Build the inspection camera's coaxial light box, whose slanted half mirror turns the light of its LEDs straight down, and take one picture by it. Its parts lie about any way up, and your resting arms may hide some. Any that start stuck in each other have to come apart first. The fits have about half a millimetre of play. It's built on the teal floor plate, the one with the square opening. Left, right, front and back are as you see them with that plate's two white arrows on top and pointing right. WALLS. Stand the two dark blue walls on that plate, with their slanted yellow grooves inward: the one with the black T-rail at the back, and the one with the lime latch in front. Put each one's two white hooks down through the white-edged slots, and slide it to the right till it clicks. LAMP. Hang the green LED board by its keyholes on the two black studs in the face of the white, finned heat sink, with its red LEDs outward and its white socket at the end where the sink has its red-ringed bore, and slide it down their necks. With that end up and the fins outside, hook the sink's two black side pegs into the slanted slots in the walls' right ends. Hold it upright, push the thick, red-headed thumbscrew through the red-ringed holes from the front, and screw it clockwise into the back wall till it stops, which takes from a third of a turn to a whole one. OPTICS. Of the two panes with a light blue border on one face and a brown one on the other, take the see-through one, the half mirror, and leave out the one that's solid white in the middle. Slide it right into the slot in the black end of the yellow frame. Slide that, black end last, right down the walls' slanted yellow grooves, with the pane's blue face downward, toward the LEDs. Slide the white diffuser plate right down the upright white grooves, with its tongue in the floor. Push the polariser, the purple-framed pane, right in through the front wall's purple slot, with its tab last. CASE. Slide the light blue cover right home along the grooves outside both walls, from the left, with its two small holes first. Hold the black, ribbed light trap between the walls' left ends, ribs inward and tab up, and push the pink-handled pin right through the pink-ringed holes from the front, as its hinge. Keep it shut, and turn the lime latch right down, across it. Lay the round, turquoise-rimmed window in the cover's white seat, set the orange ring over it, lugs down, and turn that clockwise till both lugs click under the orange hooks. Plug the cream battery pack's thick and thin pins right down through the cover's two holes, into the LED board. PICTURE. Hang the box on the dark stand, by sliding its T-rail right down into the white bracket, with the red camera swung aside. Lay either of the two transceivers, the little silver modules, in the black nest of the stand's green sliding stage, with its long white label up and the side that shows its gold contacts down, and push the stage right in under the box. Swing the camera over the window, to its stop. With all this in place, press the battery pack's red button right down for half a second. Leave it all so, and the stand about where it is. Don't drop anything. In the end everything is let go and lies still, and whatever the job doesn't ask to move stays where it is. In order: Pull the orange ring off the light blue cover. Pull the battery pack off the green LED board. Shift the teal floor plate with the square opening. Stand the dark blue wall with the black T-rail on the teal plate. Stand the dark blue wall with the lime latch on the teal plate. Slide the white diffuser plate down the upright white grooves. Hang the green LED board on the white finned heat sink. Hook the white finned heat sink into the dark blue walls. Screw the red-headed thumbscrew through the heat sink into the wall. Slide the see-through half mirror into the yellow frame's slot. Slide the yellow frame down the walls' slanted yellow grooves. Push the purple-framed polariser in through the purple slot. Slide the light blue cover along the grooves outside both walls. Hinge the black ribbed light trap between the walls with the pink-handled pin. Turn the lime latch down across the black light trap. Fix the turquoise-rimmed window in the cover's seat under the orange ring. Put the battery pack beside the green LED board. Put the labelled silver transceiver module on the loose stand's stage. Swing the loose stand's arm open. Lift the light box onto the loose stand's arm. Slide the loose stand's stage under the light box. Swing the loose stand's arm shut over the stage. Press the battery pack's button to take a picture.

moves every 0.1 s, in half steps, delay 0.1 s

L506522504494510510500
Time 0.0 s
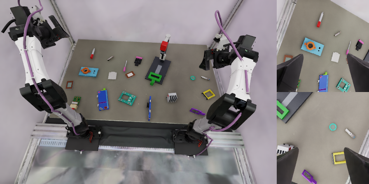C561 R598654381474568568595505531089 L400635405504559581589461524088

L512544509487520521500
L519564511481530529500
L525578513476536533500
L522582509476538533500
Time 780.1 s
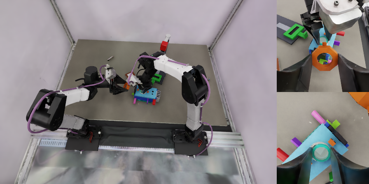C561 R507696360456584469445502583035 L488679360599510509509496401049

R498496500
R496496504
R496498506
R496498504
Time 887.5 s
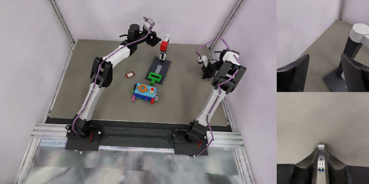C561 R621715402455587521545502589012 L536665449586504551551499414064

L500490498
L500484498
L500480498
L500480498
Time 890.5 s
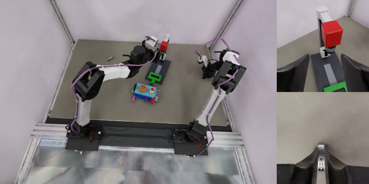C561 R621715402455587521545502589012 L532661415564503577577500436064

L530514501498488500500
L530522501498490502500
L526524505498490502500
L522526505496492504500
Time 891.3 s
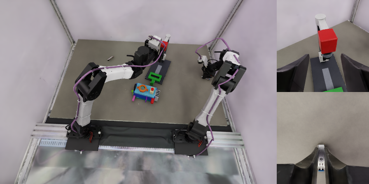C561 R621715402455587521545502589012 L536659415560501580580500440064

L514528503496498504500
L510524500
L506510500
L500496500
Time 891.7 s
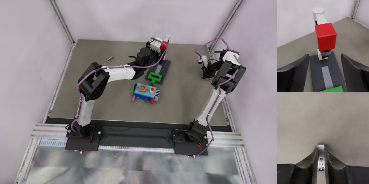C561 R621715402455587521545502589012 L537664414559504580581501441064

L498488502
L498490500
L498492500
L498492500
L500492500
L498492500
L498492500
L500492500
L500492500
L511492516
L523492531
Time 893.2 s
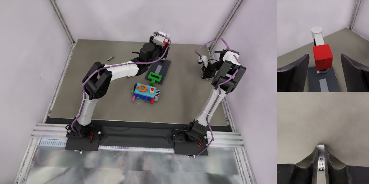C561 R621715402455587521545502589012 L544656421559496581581499441064

L510554548492500510500
L488544541492500508500
L468536534492506508500
L461530532494510506500
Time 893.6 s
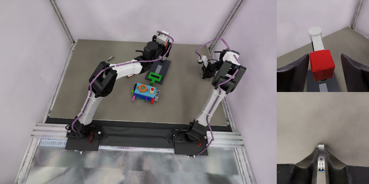C561 R621715402455587521545502589012 L545659426559498581581500441064

L465528526494512506500
L471528517494514506500
L471528515494512506500
L467526520494510506500
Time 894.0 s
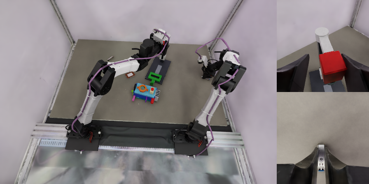C561 R621715402455587521545502589012 L544660428565498576576500435064

L463524522494508506500
L461524524494506506500
L459522526494504504500
L457524530494502504500
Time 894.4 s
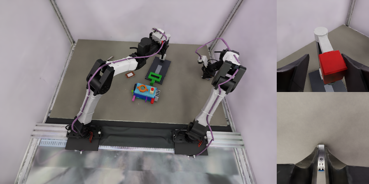C561 R621715402455587521545502589012 L543660429570499572572500430064

L455522530494500504500
L455522532494500504500
L457524532494500504500
L459522532494500504500
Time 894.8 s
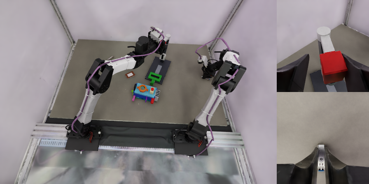C561 R621715402455587521545502589012 L542660431573499569569501427064

L463522532494500504500
L465522532494502504500
L470522533494502504500
L472520533494502504500
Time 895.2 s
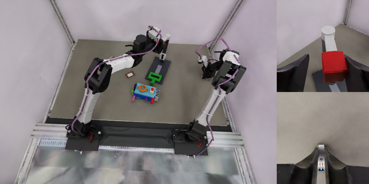C561 R621715402455587521545502589012 L539660432575499566566501425064

L474520533496502504500
L476520535496502502500
L474520537
L474522539496500502500
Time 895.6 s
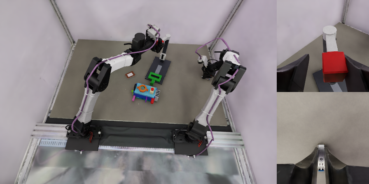C561 R621715402455587521545502589012 L539660433577500563563501423064

L472522541496500502500
L470522543
L468524544496498502500
L468526546496498502500
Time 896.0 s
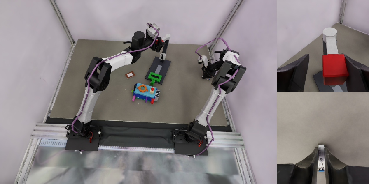C561 R621715402455587521545502589012 L540659434580500560560501420064

L466526548
L466524550496496502500
L464526550496496502500
L464526550496496502500
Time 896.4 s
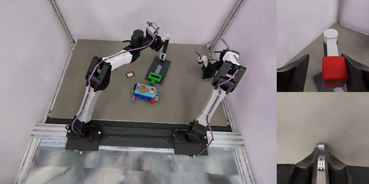C561 R621715402455587521545502589012 L540659436583499556556501417065

L464528550496496502500
L466528550494496502500
L470530547494496504500
L472530545494496504500
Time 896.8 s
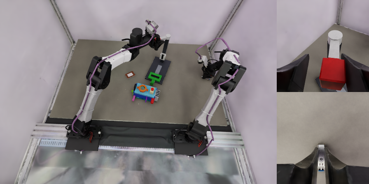C561 R621715402455587521545502589012 L539659439584499554554501416065

L472532543494496504500
L474532541494498504500
L474532541494498504500
L474532541494498504500
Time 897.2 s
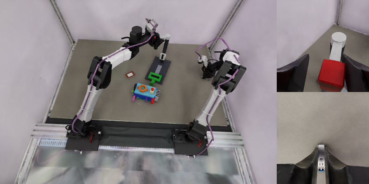C561 R621715402455587521545502589012 L540658441585499552552501415065

L474534541494498504500
L472534543494496504500
L470536543494492502500
L468536542494490502500
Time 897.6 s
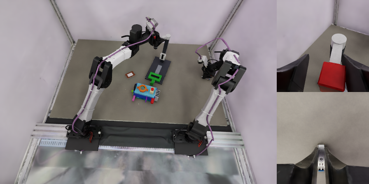C561 R621715402455587521545502589012 L541658442588499547547501412065

L466536540494488502500
L466536540494488504500
L466536540494488504500
L466536540494486502500
L468536540494486502500
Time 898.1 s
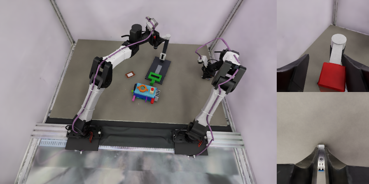C561 R621715402455587521545502589012 L541658442589499546547501411065

L468534538494486504500
L470534535494486504500
L472532533494486504500
L475530527494488504500
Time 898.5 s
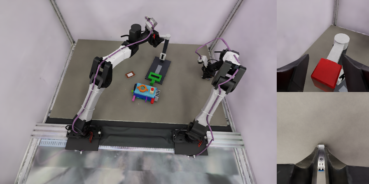C561 R621715402455587521545502589012 L539659444587498548548500413065

L483526519496492504500
L500506498
L515492481
L515492481
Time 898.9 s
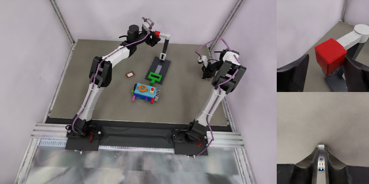C561 R621715402455587521545502589012 L535664449584501554554499416065

L515492481
L513492481
L513492481
L513492481
L513488483
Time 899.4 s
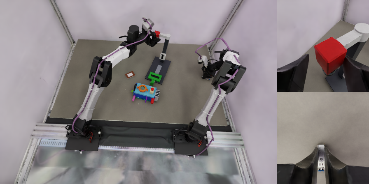C561 R621715402455587521545502589012 L534665449584502554554500416065

L513480483
L513474483502506496500
L513472483502506496500
L511472487504504496500
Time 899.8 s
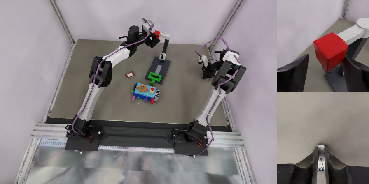C561 R621715402455587521545502589012 L534667449584504555555499416065

L508472490504504496500
L509472484504504496500
L511472475504504496500
L505474476
L499476478504502496500
L491474482506502496500
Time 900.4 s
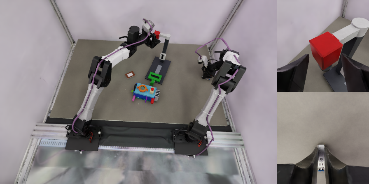C561 R621715402455587521545502589012 L535666446584505554554499416065

L485474485506502496500
L481470487506500494500
L477466487508502494500
L477464485508502494500
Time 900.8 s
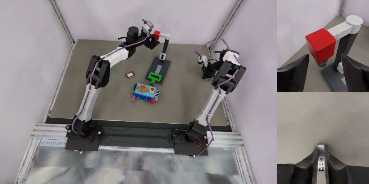C561 R621715402455587521545502589012 L533665443584506554554498416065

L473464485508502494500
R498480500 L467468488508500494500
R496462500 L463474490508500494500
R476450501 L460478492508500494500
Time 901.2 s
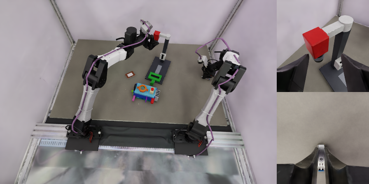C561 R621715401455587520545503589012 L530663439585505553553499415065

R458440504500498498490 L458482494506500494500
R434436509502498496490 L460482492506500494500
R412428510504498494490 L460482492506500494500
R404424511504496492490 L466480492506500494500
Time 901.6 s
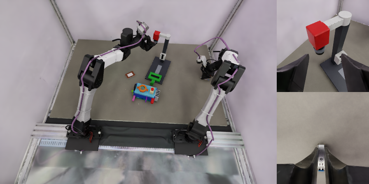C561 R615714399454588514545509589012 L525663436585505553553499415065

R409424518510498492490 L460478494508500494500
R415430522512500489490 L452478494506500494500
R417440516510502492490 L444480495506500496500
R411444516510502492490 L432476495506500496500
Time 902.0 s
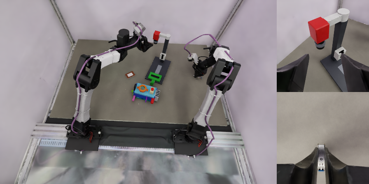C561 R600708399456589511542509590012 L519662434585505553553499415065

R409444520512502491490 L426474491506500496500
R407444520512504493490 L421474488506502496500
R409446520512504493490 L415476486506502496500
R409448520514504493490 L411478484506502496500
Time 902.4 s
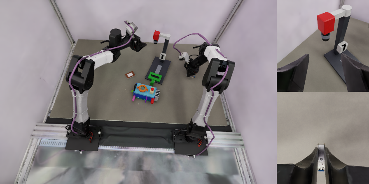C561 R585705399458590508540510591012 L508659432584504554554499416065

R407450518514504495490 L407482482504502496500
R435454519514504495490 L435486487504504496500
R435456521516504497490 L437486487504504496500
R435458521516506497490 L435488483504504496500
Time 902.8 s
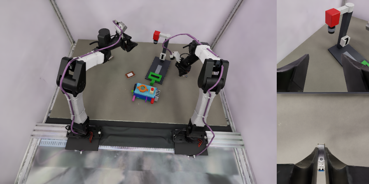C561 R573704399460592507540510591012 L494655429584502554554500416065

R421458520516504497490 L421496478
R427456519516502499490 L425494486
R421456520516502499490 L423486486
R423460520516504501490 L425488484
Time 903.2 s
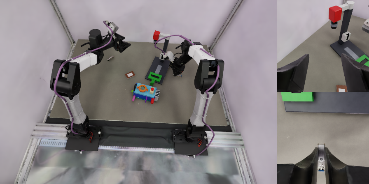C561 R562704398462592506539510591012 L483653426584501555555501416065

R417460520518504501490 L419496476498506498500
R425462520518504501490 L429498483
R419464520518504503490 L455502490
R415464522518504503490 L486510495496506498500
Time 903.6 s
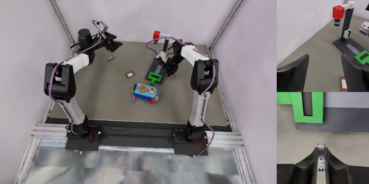C561 R552704398463593506539510592012 L472650424583500555555502417065

R405464525518504503490 L500518496494506498500
R401470523518502505490 L500520500494504498500
R407472524518504505490 L498520502494502498500
R421476532518504507490 L498520502494500498500
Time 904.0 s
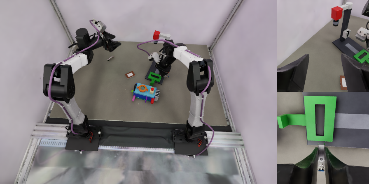C561 R539704397463593507538508592012 L473650423585500553553501415065

R437478533516506505490 L498520504
R446480535516506505490 L496516506
R456480534516504505490 L496512506
R462486534516502507490 L496512506
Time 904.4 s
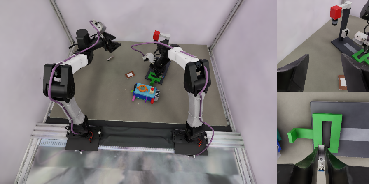C561 R534705396464593508539507592012 L473650423585500553553500415065

R468488534516502507490 L498512506
R472494533514502507490 L498514506
R473498529514502505490 L498514506
R473504525512500505490 L498512504
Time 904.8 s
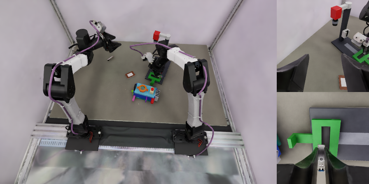C561 R533705398463592510540506591012 L473651423585500553553500415065

R473506521512500505490 L498506502
R475502517510500506490
R477500515508500504490
R477494517510500504490
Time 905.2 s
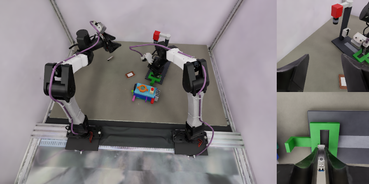C561 R532707399463592511540505591012 L472652423585500553553499415065

R479492517510500504490
R479490519510500506490
R479490517510500506490
R481490515508498504490
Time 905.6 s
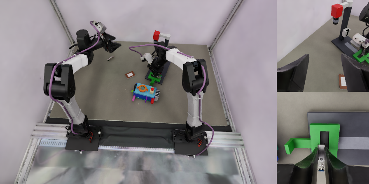C561 R531707399463592513541504591012 L472652423585500553553499415065

R486492511506498504490
R492492506
R498494506
R500494504
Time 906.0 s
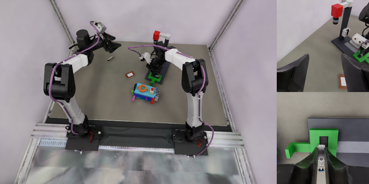C561 R529707400462591514540502592012 L472652423585500553553499415065

R500494504
R500494502
R502496502
R500496502
R500496502
R500496502
R500496502
R500496502
R500496502
R500496500
hold
